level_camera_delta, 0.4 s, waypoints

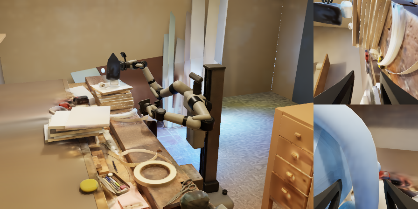R -347 555 2418, -83 -2 -56, -56 0 83, 55. L -115 718 1944, -55 17 82, 16 98 -10, 35. Base. Camera 913, 0 34 94, 100 0 0

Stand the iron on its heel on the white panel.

R495500497500500500501 L500500500500500500501 B500500500
